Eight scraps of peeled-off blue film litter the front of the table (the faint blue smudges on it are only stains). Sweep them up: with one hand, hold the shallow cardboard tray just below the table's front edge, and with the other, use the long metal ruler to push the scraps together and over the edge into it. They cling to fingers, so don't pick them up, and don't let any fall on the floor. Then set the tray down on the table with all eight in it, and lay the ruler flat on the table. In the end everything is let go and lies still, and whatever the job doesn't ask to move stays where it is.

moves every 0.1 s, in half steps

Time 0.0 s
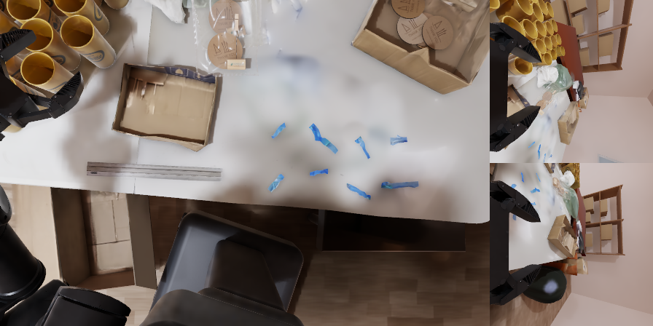C587 R641656233494528596600503505094e580679142 L434652306562527574576504435095e414674190

R478506506498494499500 L505504491499504502500
R454510510497490498500 L509506482499506504500
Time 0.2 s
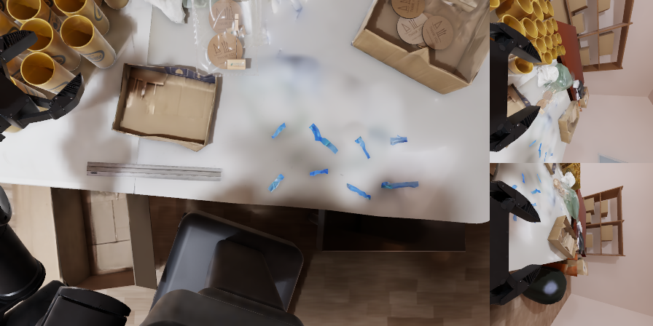C587 R638657234492528596600502507094e579679142 L435652305563527573575504434095e414674189

R418518518492482497494 L510508475498508506495
R396522523489476494494e486490456 L511508473497510508495
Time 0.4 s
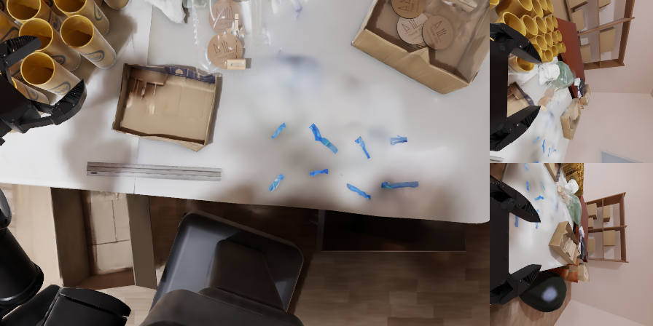C587 R630658236486531594599501514093e578679139 L436653303565529570572505431093e413673187

R384526527489472494490e492484448 L514514463495512509492
R382528525488472493492 L518516453494514511494
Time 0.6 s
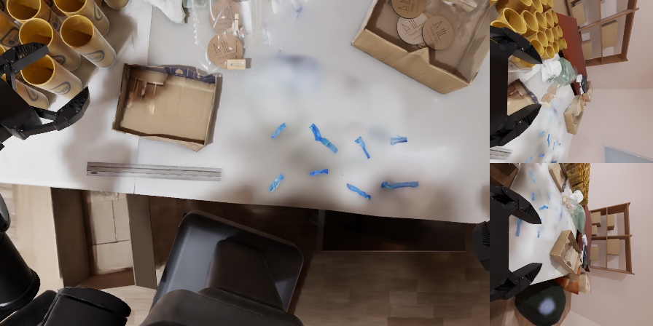C587 R618661239478535591597500523088e577678134 L438654299567533567569506428089e412672185

R381528527489472494491 L519518449494516511491
R381526527490472493494 L519518449496516512494
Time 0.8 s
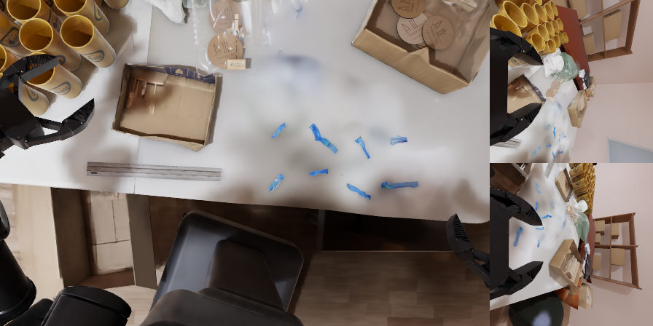C587 R606664242470539587594498533083e577676132 L440656294570536562564507424085e411670181

R379528526489472494492e524482473 L521520446495518514491
R379526526489472494494e537482481 L524522443493520515493e479470459
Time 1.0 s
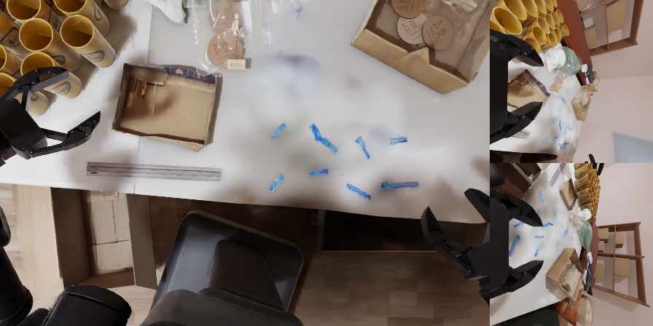C587 R594666245463543583591497542079e580675130 L442658288572541557559509420080e410668178

R378528524488472493491 L522522441493518515490e480468457
R379526526489472494493 L524522440492518514493
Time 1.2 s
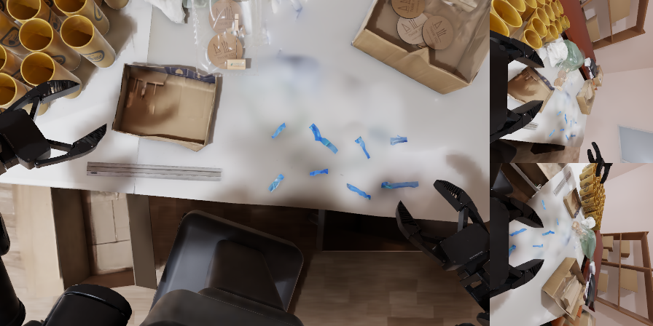C587 R582670247457547577586498550074e584674130 L444660282573546551553510416075e408665174

R376522526489472494491 L524522440493520512490
R379524526490472493494 L524522440495520514493
